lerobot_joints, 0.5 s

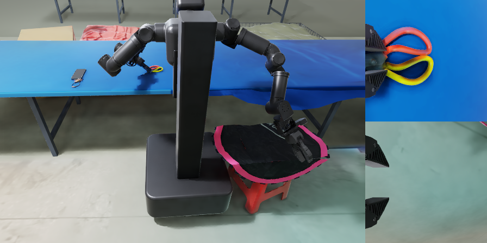R joints 53 -58 70 -72 -158 -40 -8, -488 -632 -77, -57 -46 -68, -71 -14 69, 49. L joints 7 50 -2 -113 18 42 -42, 437 258 21, 43 -50 -75, -76 -65 -1, 30. Camera -1329 154 894, 78 -8 -62, -8 -100 3
{"right_j1.pos": 53.2, "right_j2.pos": -57.5, "right_j3.pos": 70.2, "right_j4.pos": -71.6, "right_j5.pos": -158.4, "right_j6.pos": -39.9, "right_j7.pos": -7.6, "right_grip.pos": 45, "left_j1.pos": 6.8, "left_j2.pos": 50.3, "left_j3.pos": -2.3, "left_j4.pos": -113.3, "left_j5.pos": 18.0, "left_j6.pos": 42.1, "left_j7.pos": -42.3, "left_grip.pos": 28}

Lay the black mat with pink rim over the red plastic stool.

{"right_j1.pos": 53.2, "right_j2.pos": -57.5, "right_j3.pos": 70.2, "right_j4.pos": -71.6, "right_j5.pos": -158.4, "right_j6.pos": -39.9, "right_j7.pos": -7.6, "right_grip.pos": 46, "left_j1.pos": 6.5, "left_j2.pos": 50.2, "left_j3.pos": -2.6, "left_j4.pos": -113.4, "left_j5.pos": 18.1, "left_j6.pos": 43.1, "left_j7.pos": -42.2, "left_grip.pos": 55}
